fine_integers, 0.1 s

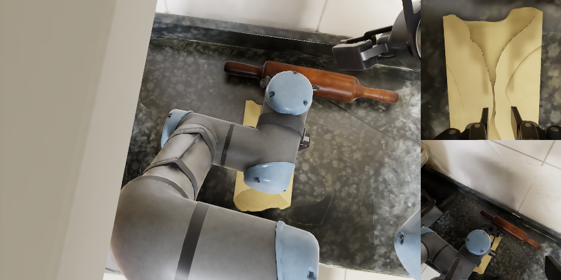R 378 -317 618, 48 -1 -88, -2 -100 0, 88. L 440 -264 39, 0 0 -100, -50 -86 0, 28. Camera 118 12 1336, 29 -12 -95, -39 -92 0
37766,-31743,61833,30364,-223,7800,8759,43989,-26376,3930,-30302,8191,-5,2765

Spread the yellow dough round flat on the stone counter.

37767,-31743,61838,30364,-222,7801,8760,43657,-26259,3352,-30298,8208,-5,2740
